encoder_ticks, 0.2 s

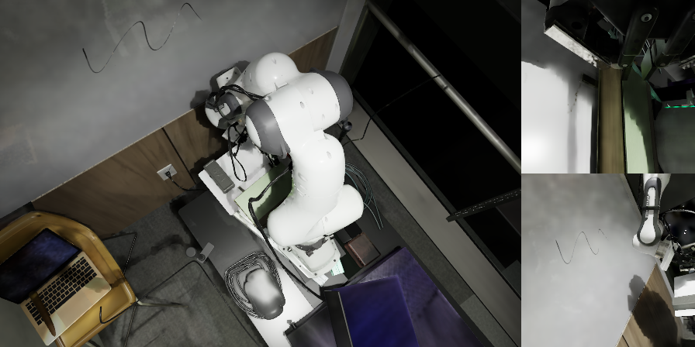R joints -14 16 6 -138 -9 104 83, 254 -58 112, -76 -2 -64, -64 -11 76, 21. Camera -71 216 1308, 25 -17 -95, -56 -83 0
1894,2230,2122,472,1945,3231,2996,21

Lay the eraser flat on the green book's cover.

1904,2240,2126,490,1950,3220,3019,20
